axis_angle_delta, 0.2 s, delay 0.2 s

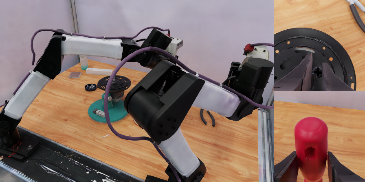R 331 -421 251, 100 8 -2, 8 -100 -3, 28. L 389 -196 194, 77 -42 -47, -47 -88 2, 10. Camera -369 -308 585, 81 28 -52, 33 -94 1

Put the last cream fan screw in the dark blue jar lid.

right position: 0.0 0.0 0.0; gripper: 0.0
left position: -1.2 -0.1 -3.4; rotation: 0.68 0.65 -0.35 4.3; gripper: 0.5
